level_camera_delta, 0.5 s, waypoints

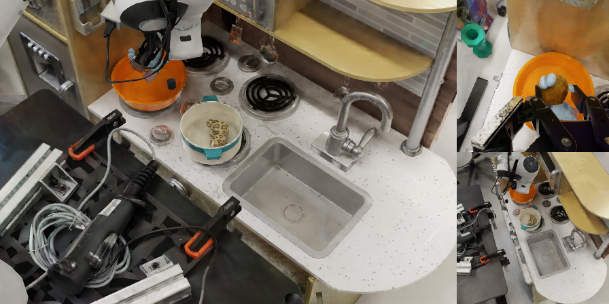R -168 903 955, -40 87 30, 40 -13 91, 46. Camera 1035, 0 79 62, 100 0 0

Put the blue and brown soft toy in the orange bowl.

R501506510501502503460
